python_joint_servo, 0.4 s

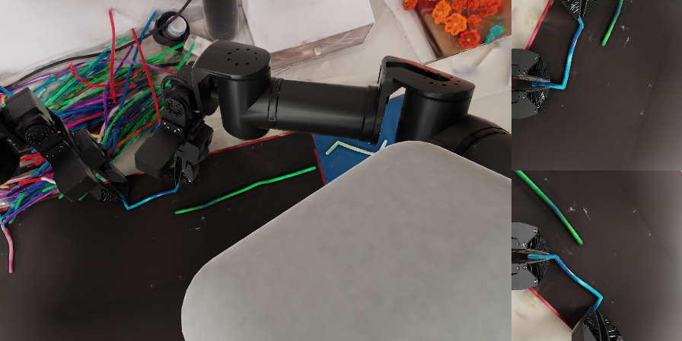R joints -47 -5 75 -71 15 10 75, 308 142 11, -36 35 -87, 70 71 0, 4. L joints -49 41 -67 -53 -11 -63 -88, 319 260 9, -47 -15 -87, -31 95 0, 5. Camera 151 35 868, 15 -5 -99, -32 -95 0
right.servo_j([-0.823, -0.093, 1.302, -1.238, 0.259, 0.174, 1.314])
right.gripper.move(0.004)
left.servo_j([-0.849, 0.715, -1.168, -0.926, -0.192, -1.093, -1.528])
left.gripper.move(0.005)

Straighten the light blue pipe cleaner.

right.servo_j([-0.820, -0.117, 1.297, -1.291, 0.258, 0.208, 1.323])
right.gripper.move(0.000)
left.servo_j([-0.837, 0.748, -1.163, -1.000, -0.174, -1.031, -1.533])
left.gripper.move(0.000)
